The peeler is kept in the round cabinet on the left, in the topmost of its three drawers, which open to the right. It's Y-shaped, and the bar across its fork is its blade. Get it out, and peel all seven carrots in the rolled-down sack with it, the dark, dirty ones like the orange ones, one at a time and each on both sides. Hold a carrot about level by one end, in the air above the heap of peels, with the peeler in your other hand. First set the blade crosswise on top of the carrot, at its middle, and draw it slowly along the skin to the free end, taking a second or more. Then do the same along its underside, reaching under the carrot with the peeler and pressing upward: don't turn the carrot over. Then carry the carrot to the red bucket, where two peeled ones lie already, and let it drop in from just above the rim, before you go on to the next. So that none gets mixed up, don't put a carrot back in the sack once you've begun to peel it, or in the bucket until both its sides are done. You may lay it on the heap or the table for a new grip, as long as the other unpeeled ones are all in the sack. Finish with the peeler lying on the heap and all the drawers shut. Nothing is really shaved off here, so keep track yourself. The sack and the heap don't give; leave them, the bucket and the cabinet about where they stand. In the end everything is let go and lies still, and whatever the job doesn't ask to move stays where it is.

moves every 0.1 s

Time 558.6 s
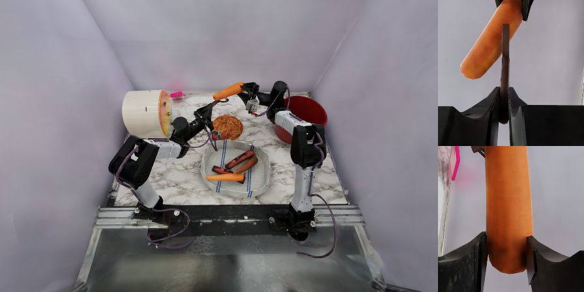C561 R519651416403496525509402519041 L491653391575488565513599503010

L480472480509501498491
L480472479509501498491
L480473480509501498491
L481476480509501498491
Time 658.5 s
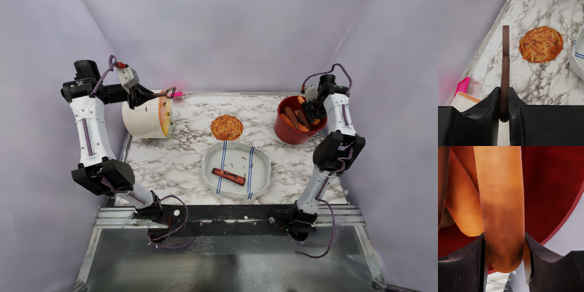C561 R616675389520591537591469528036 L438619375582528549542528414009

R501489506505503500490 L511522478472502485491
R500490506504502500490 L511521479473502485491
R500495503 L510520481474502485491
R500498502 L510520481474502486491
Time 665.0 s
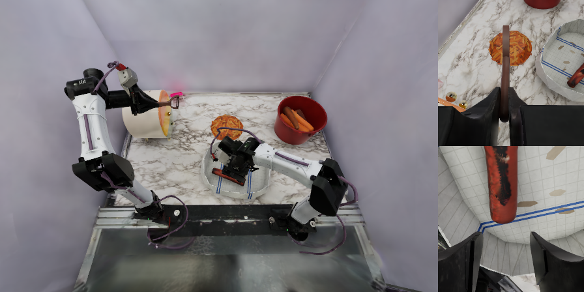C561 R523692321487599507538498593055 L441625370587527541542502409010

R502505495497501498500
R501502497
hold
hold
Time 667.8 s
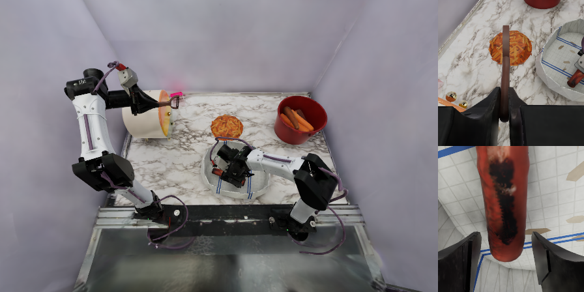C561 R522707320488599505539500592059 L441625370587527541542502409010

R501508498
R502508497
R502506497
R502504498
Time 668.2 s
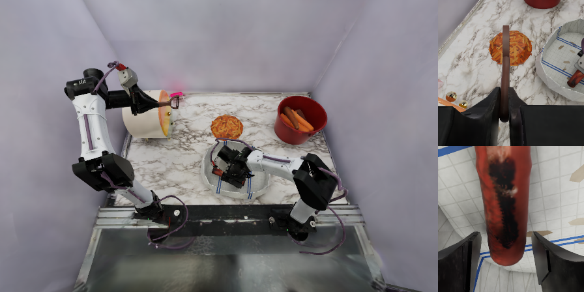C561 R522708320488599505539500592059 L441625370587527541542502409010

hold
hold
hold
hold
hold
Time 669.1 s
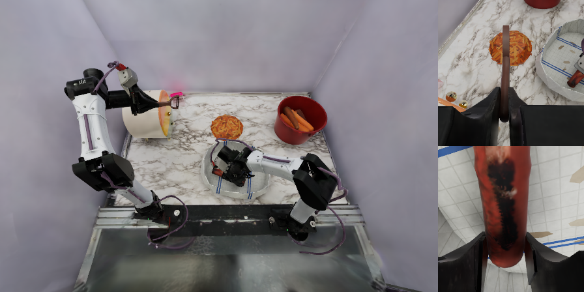C561 R522709320488599506539499592040 L441625370587527541542502409010

R500500499499500500461
R500500499499500500461
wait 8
R502491500
R504482501
R509464504500500500490
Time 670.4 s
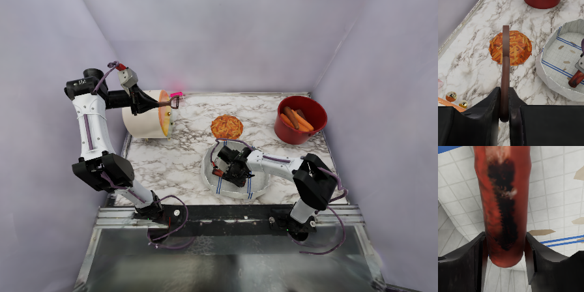C561 R523708318489599503538501592040 L441625370587527541542502409010

R511448509502500501490
R510437521509497503490
R510430531515494504490
R509433547524487503490
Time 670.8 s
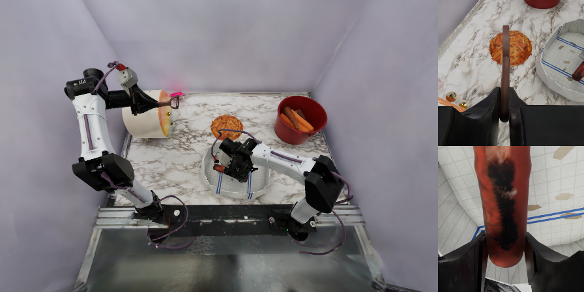C561 R524695322488599505536500593040 L441625370587527541542502409010

R508439559531482501490
R508444571538478499490
R507444579542476498490
R503439587546475500490 L508501502505501504491
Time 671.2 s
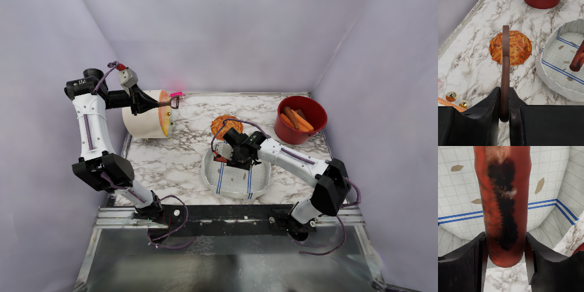C561 R527686336487596523515479596040 L441625370587527541542502409010

R498433593550474502490 L515502505510502507491
R495429597552475505490 L528503509520504514491
R494427598552475507490 L540501510528506519491
R495431597551476510490 L544497515536507523491
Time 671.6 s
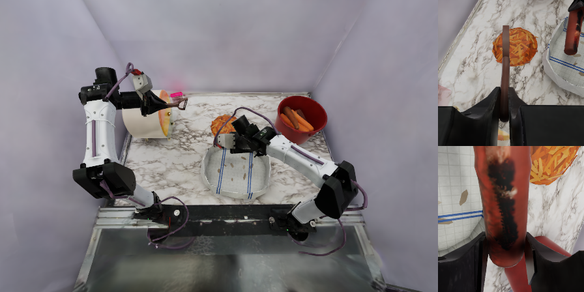C561 R526676359475583550494448585040 L451628371587532538534519408010

R495434596549477513490 L542495521540505525491
R492433595549476516490 L539497527541504525491
R487430594549475519490 L537501530541503525491
R483431594549475520490 L537500530543503525491
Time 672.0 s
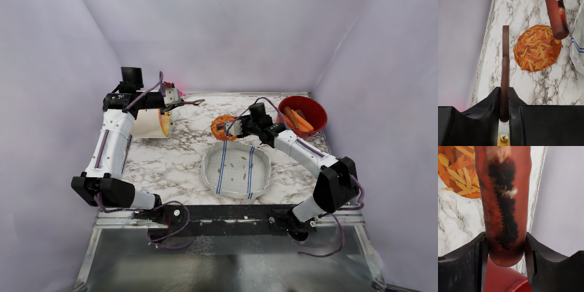C561 R528670380458565564487426566040 L465628374584538540517550415010

R483432591549474520490 L536498530544503526491
R484429584548475520490 L536494528546503526491
R485416580550476520490 L536490528547503525491
R487406563547481518490 L534491528545503524491
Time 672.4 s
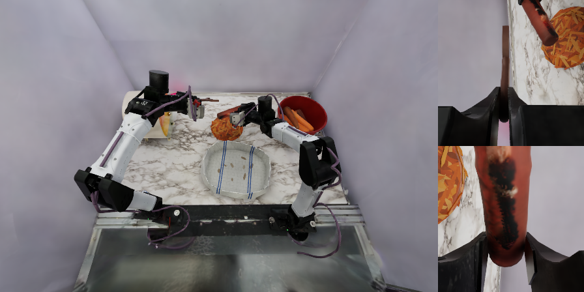C561 R525672408435539565490411544040 L481631379577543546491580441010

R489405545543484515490 L532492528543503523491
R492413523535489511490 L523493527535501518491
R495424512528493508490 L515496524528500514491
R498436506523497506490 L505496519519498508491
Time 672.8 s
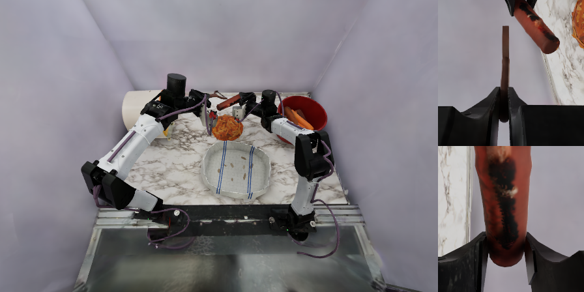C561 R522664415425522562495404527040 L489631384572543554472590465010

R501443505520499504490 L500493513514497504491
R503447506519500504490 L500493509510498501491
R504448506518501504490 L501495507507498500491
R503450506517501504490 L501496505506499500491
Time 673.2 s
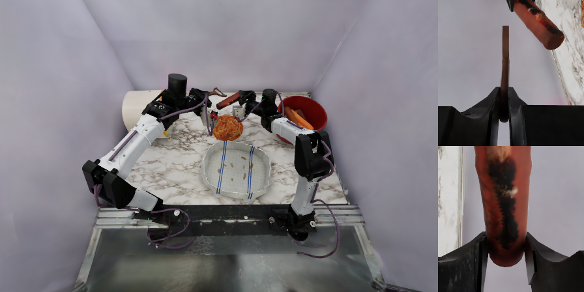C561 R522660416424517562496403522040 L489631386571542557470591470010

R504457505515502503490 L501496505505499500491
R504466503512502502490 L501496504505499500491
R504475501508501502490 L501496503504499499491
R504482499505501501490 L501497502
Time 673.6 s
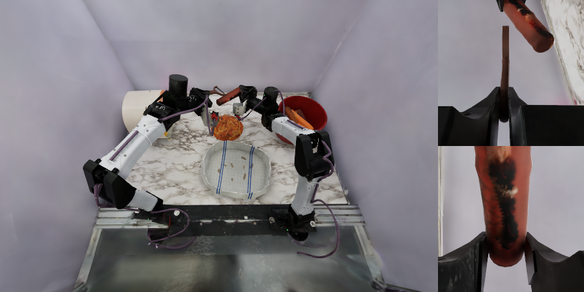C561 R522654417424510564498401514040 L489631387570541559470591473010

R503486499503501501490 L500497500
R502489498 L499496499
R500492498 L499497499
R500497499 L499498498
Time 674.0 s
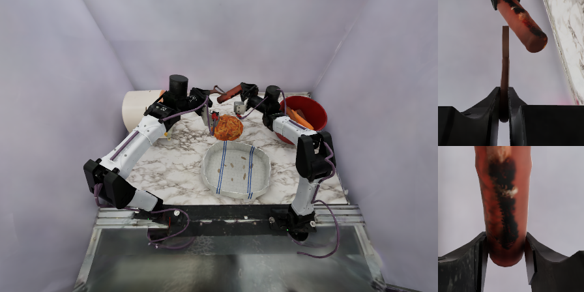C561 R523650417424507564499401510040 L489630387570540560470592474010

L499498498
R500505501 L499498498
R499505501 L499498498
R499505500 L499498498
R499505500 L499498498
R499505500 L499498498
R500505500 L500499499
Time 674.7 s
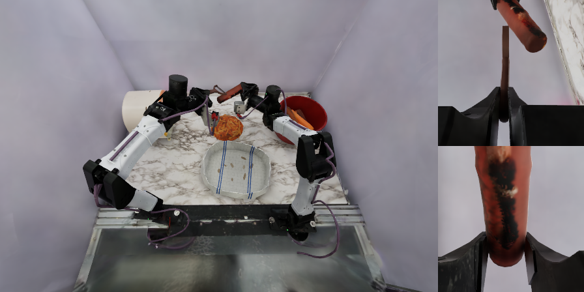C561 R523649417424507564499400510040 L489630387570539560470592474010

R500505500
R500504500
R499504500
R499504500
R500504500
R500504501 L518501509
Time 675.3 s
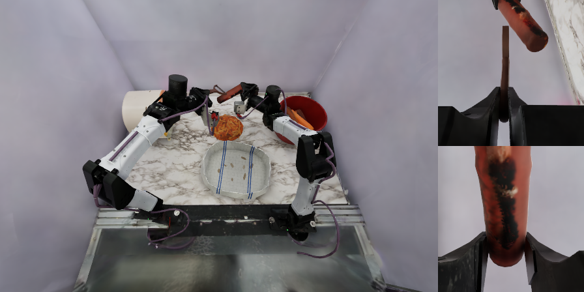C561 R523649417424507564499401510040 L489630387570539560470592475010

R500503501 L535501518
R500503500 L544505523
R500502501 L542510527
L523517521500497500491
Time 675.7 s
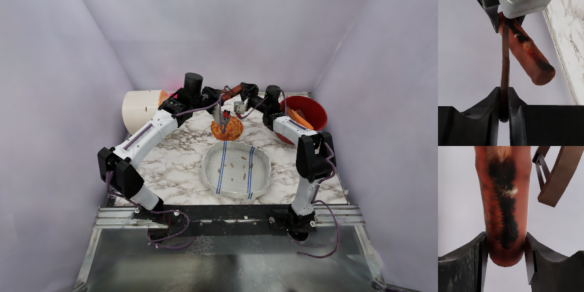C561 R523650417424508564499401511040 L501633390572542556468591474010

L509514516502496498491
L503516510502497498491
L502524508501497498491
R499498500 L499522504
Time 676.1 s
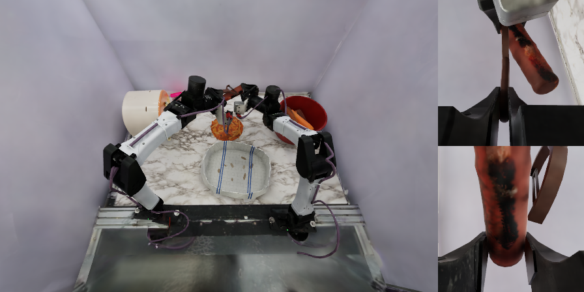C561 R523651417425510565499401513040 L503636394572538559470593477009

R499497500 L495521500498498500491
R498495500503499501490 L490518495496498502491
R499495500503499501490 L485517492495498502491
R499495501 L482517489495498503491
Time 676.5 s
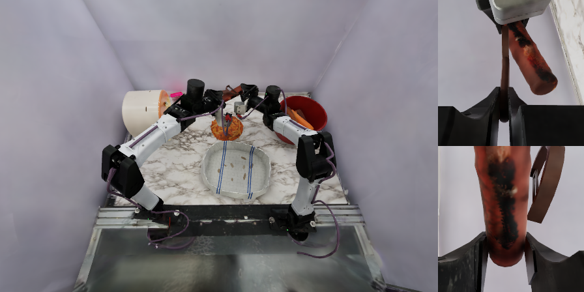C561 R523651417423509563499401513040 L502636392572535560472594480009

R501496502 L481518487494498503491
R502498502 L480519488494498503491
R502501502 L479521489493498503491
R502503502 L478522490493498503491
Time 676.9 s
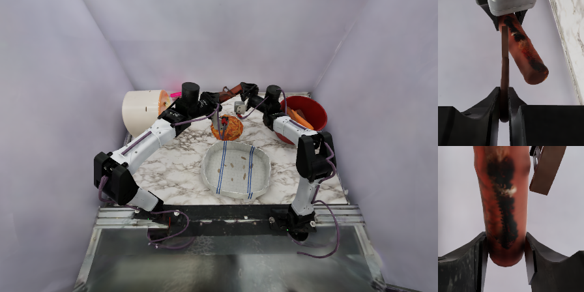C561 R522649417423507563500401510040 L499635388572533560472594481009

R502504502 L478523490493499504491
R502505502 L479523489492499504491
R501505501 L479522489492499504491
R501505501 L479521489493499504491
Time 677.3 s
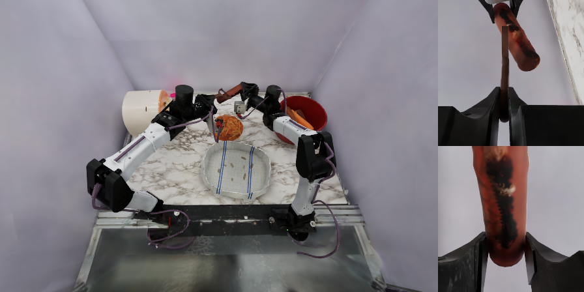C561 R523649417423506564500400510040 L494635385572534561472594480009

R500505500 L479519488493499503491
R500504500 L479516488493499503491
R500504499 L480512488493500503491
R499504499 L477510486494500503491
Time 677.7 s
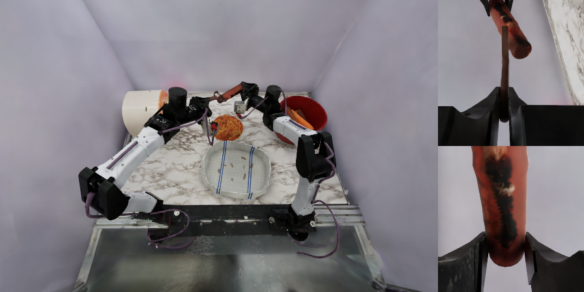C561 R523649417424506565500400510040 L489635381571536560472593478009

R499504499 L475508483495500503491
R499504499 L474509479498500499491
R499504499 L474509476502501496491
R499504499498499500490 L479521479508501489491
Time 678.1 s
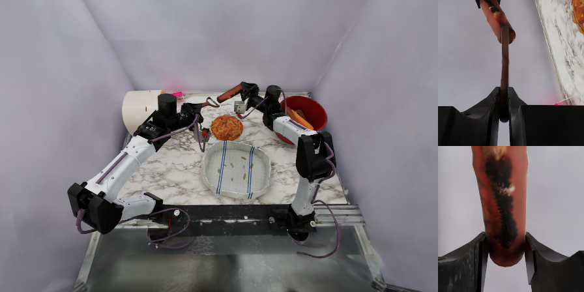C561 R523649417424506565500400510040 L480638374571536561473593476009

R499505499497499502490 L485526485514502482491
R499506499496499503490 L495532496519501477491
R499506499496500503490 L502529504522501473491
R499506499496500504490 L515512517524501473491
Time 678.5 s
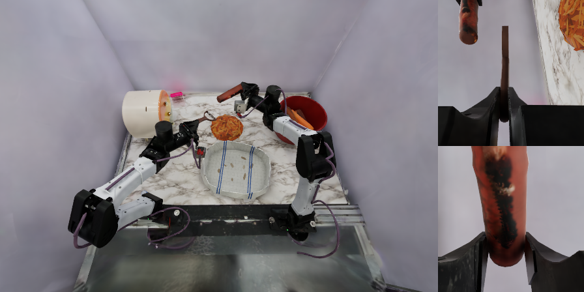C561 R523649417424506565502401512040 L477657369575522563486598483009

R499507499496500504490 L524498526525501474491
R499506499497500503490 L537488535524500477491
R499507499 L545485540522500479491
R499507499 L550482542520499481491
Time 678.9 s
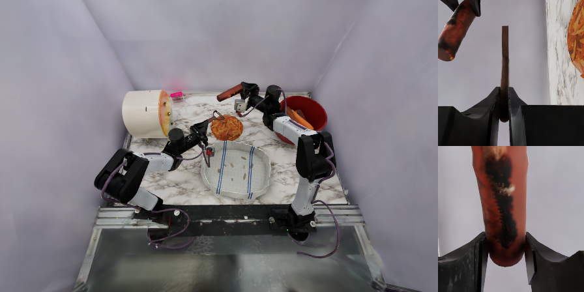C561 R523649417424506565505401514040 L489669379578506562498600492009

R500507499 L546468547520497481491
R499507499 L535459542519495482491
R499507499 L527468533515495485491
R500507499 L513479520509496490491
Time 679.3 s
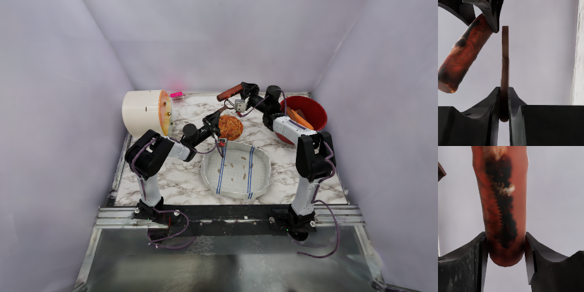C561 R523650417424505565505401515040 L501664391578488562510599507009

R500506499 L505486512506496493491
R500504499 L499488507504497495491
L499489506503497495491
L500491506502498496491
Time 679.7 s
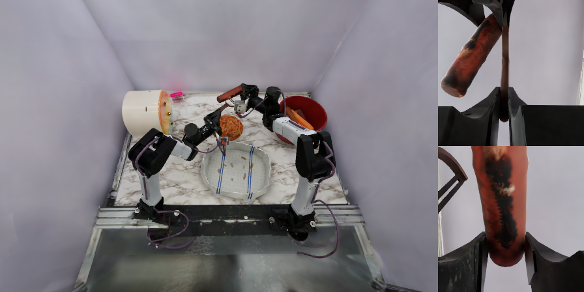C561 R523651417424506565505401516040 L502662391577485562511599509009

L500492506502498496491
L500494505501498497491
L500498504
hold
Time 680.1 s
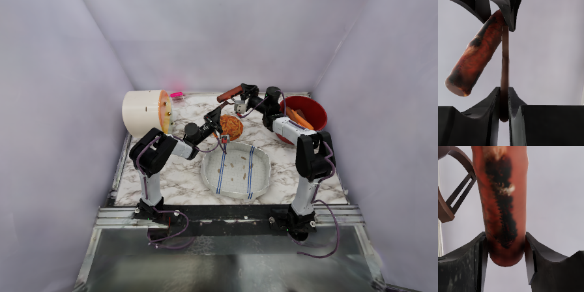C561 R523651417424506565505401516040 L502660393575482563514598511009

hold
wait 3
L500492501
L500484504
L500477503
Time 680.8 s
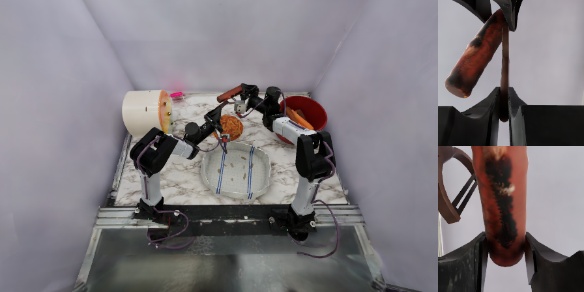C561 R523651417424506565505401516040 L502659394575482564514598511009

L499472502
L497468499
L496467498
L494469496
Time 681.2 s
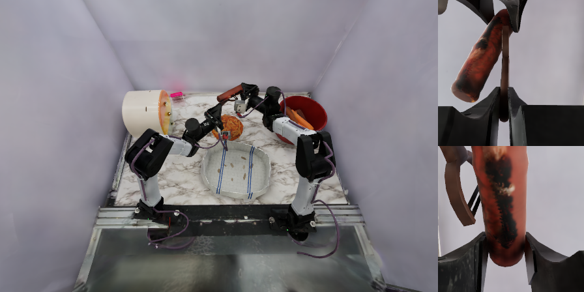C561 R523650417424505565506401514040 L503656395575485564513599508010

R500502500 L492470494503500499491
R500503500 L488471491505501498491
R500503500 L485471488506501497491
R500503500 L482471485506501497491
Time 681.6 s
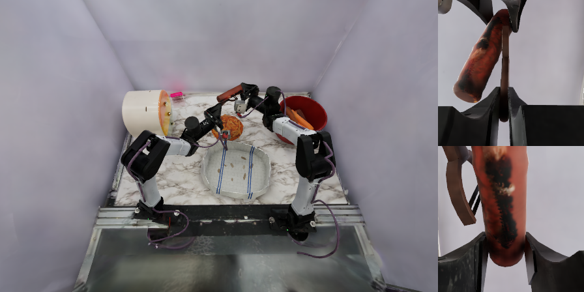C561 R523650417424505565506401514040 L502655394575488565512599505010

R500503500 L478471482507501497491
R500503500 L476471482507501497491
R501503500 L476472482508500497491
R501503500 L476472483508500497491
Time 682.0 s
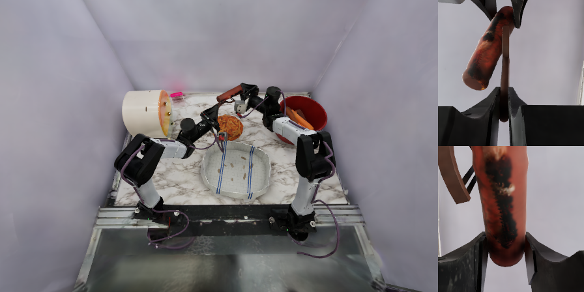C561 R523650417423505564506401515040 L498655390576489564512599503009

R501502500 L476472482508500497491
L475472483509500497491
L475472482509500497491
L475472482510500497491
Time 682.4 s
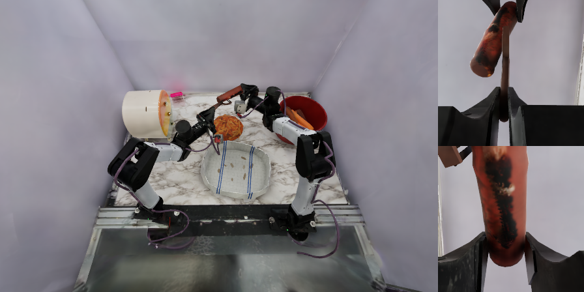C561 R523651417423506564505401516040 L494654387576490564512599502009

L475472482510500497491
L476476483510500496491
R500497500 L478480483510500496491
R500497500 L479485483510500497491
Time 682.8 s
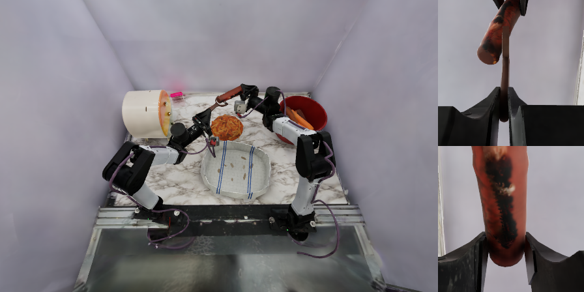C561 R523652417424507564505402517040 L490654384576488564512599503009

R500497500 L479489483509500497491
R500496500 L483488486508500497491
R499495500 L487487489508500498491
R499495500 L491487491506501498491
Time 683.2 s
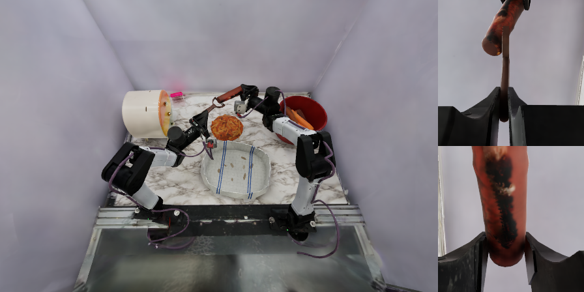C561 R523652417424508565505402517040 L487655383575486565514599506009

R499495500 L492487492506501499491
R499495500 L492487492506501499491
R499495500 L492487492506501499491
R499495500 L493487492506500499491
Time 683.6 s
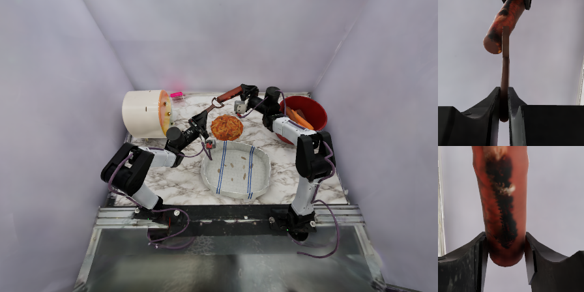C561 R523652417424507565505402517040 L486654382575485564514599507009

R499496500 L495488494505500499491
R500497500 L497489497505500499491
L499491499504500499491
L499492499503500499491
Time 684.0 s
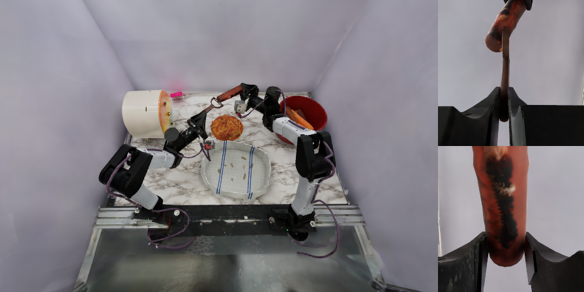C561 R523650417424505564506401515040 L485653381576484563514599508009

L500493499503500499491
R500502500 L500493499
R500502500 L500493500
R500502500 L500494500
R500502500 L500494499
R501502500 L500494499
R500503500 L500495500
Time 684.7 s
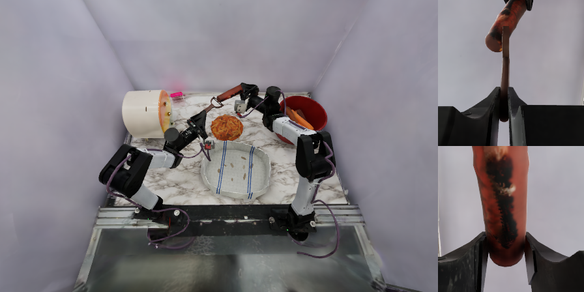C561 R523650417423505564506401514040 L485652381576483563514599509009

R501504500 L500495500
R501504500 L500495500
R501504500 L500496500
R501504500 L500496500
R501504500 L500496500
R501504500 L500497500
R501504500 L500497500
R500504500 L492498494
R500504500 L485499489
R500504500 L487506493495503500491
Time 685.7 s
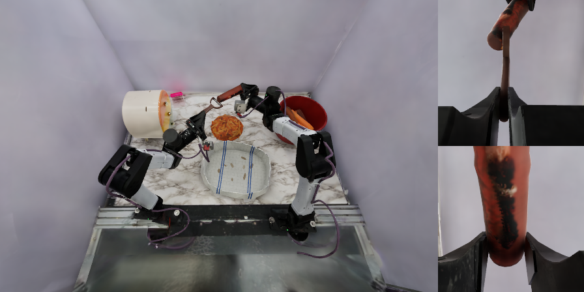C561 R523651417424507565505401516040 L483651379576480562515598512009

L492511500489506500491
R509499497498503502490 L511534517473512503491
R517495494496507505490 L528566534456519506491
R535497489490516507490 L539584546445522508491
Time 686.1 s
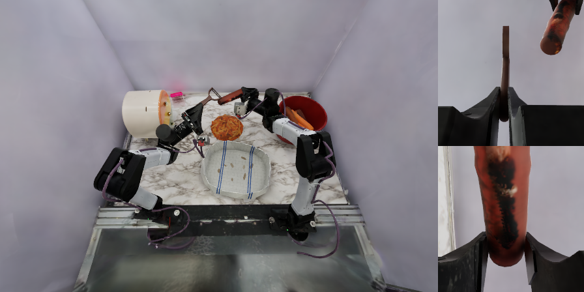C561 R525658416427514567503403524040 L484640382580474554520597516009

R549491484485523510490 L541601549436524511491
R561482482484529512490 L540612545431525512491
R567477483484532513490 L538612539430525512491
R567483483483533514490 L535615529433523512491
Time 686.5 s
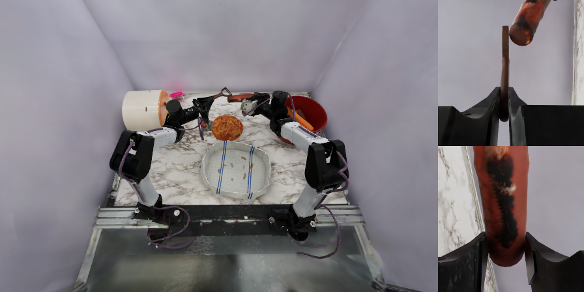C561 R540659412444525579513408537040 L493648397590491542516598486009

R566494483480534514490 L532622520436520512491
R566495483480534515490 L526639506441515512491
R567489483482535515490 L521650496447510512491
R569479485486537516490 L515644486453507511491
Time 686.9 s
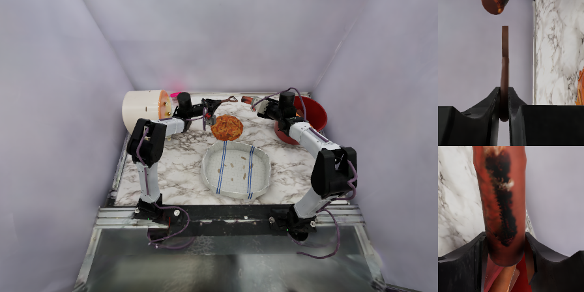C561 R562668404473548583534424555040 L502669408596506528507590457009

R566475486487536514490 L512620484463504509491
R562478486486535514490 L508587483471502507491
R560484483484534514490 L507567481475502505491
R560491482482534513490 L505559481475502506491
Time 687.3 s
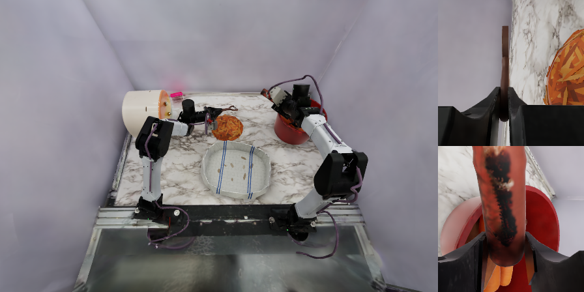C561 R582662400496561579558437551040 L504681408596508527506587452009

R560501482479535513490 L503559481474502506491
R559515481477534513490 L502563481473502507491
R558525478474534513490 L502564481472502507491
R554528476475533513490 L502564481472502508491
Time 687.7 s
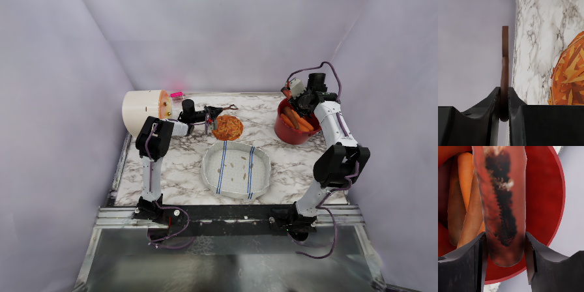C561 R601664396514577562578452541040 L504680409596507527507588453009

R551525477477532512490 L502565481471502508491
R537519481483525510490 L501561481473502508491
R525514484488520508490 L500551482476501507491
R510508489493512506490 L498537486481501506491
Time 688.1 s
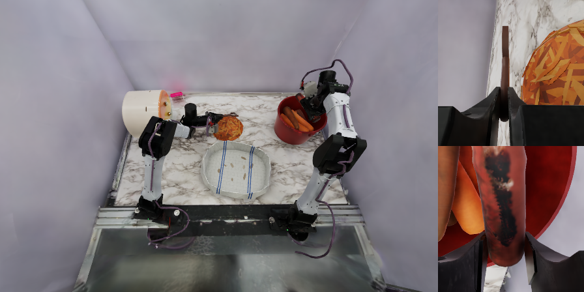C561 R615669390522588542589464529040 L505691405596513524503581441009

R502502496497508504490 L497523491486500505491
R499500502501505503490 L497516495490500504491
R499499505502504502490 L498512496492500503491
R500500506502503502490 L498508497494500502491
